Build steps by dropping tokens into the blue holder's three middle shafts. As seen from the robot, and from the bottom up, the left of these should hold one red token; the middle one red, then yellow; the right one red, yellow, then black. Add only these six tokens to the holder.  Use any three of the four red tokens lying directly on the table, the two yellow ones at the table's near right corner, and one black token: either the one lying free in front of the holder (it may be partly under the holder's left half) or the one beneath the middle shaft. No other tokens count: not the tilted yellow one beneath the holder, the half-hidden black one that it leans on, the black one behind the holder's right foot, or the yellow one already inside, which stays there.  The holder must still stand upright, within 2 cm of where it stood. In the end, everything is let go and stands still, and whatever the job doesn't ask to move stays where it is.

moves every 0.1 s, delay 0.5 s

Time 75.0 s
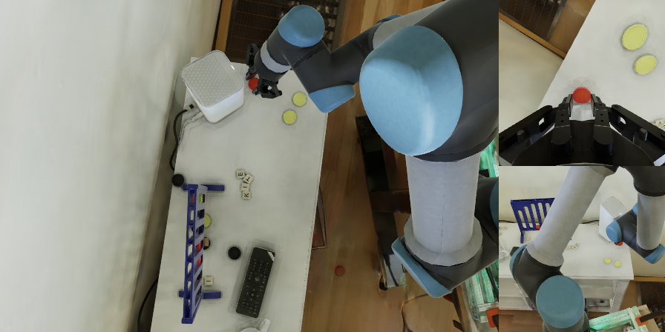C587 R503762314469594488542502409030

R470418435493508533490
R463420435493508533490
R459423434493508533490
R456426431493508534490
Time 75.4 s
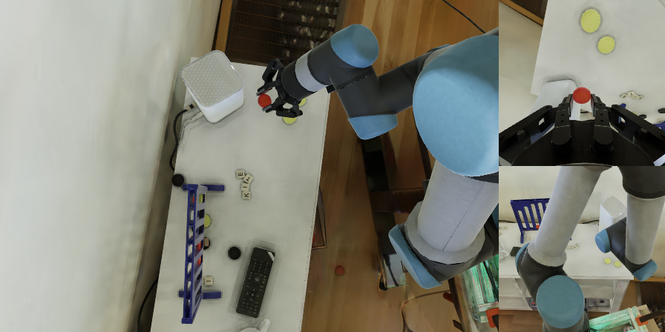C587 R507745300446583486535507406030

R454430429492508534490
R454437425492508535490
R453441420491508537490
R454449414491508539490
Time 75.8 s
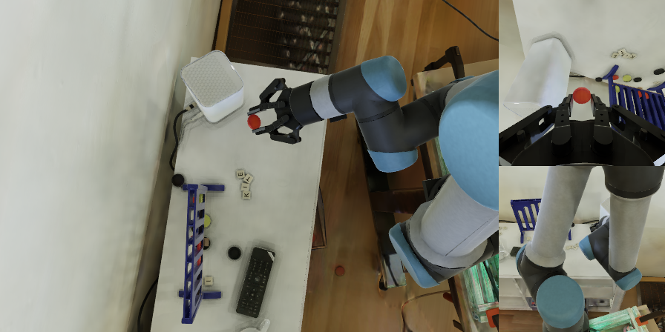C587 R501726285425564487525510404030

R455455408490508541490
R461466406490508542490
R468476407490508542490
R479490417490507537490
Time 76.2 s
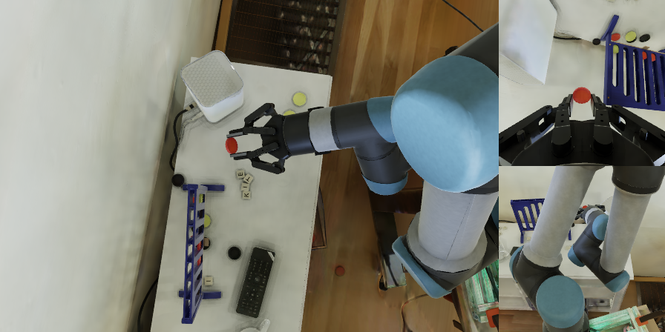C587 R489709269409540491514511402030

R487501429491506532490
R492509446493504524490
R494514460495503518490
R495513475496502512490
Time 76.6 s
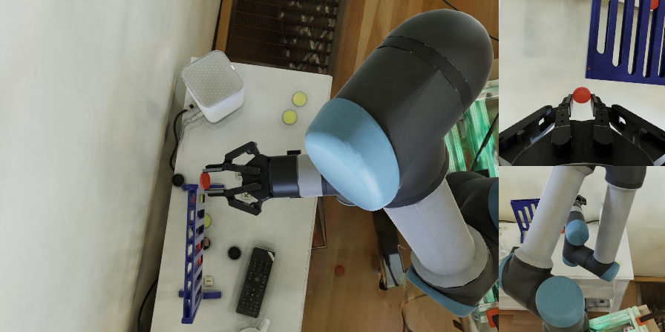C587 R479700252401515496505509401030

R495510485498501508490
R496507492499501504490
R497504496
R498502498
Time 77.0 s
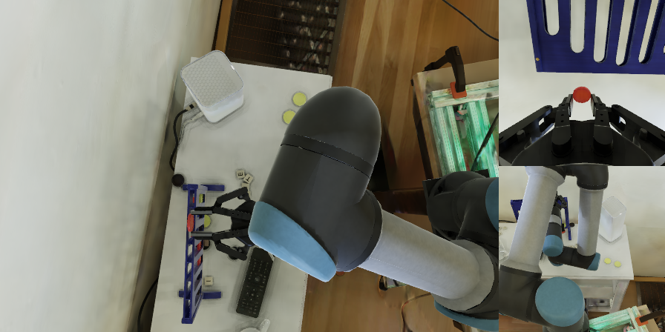C587 R475699235401488501498503400030

R499501498
hold
R500503499
R500505499
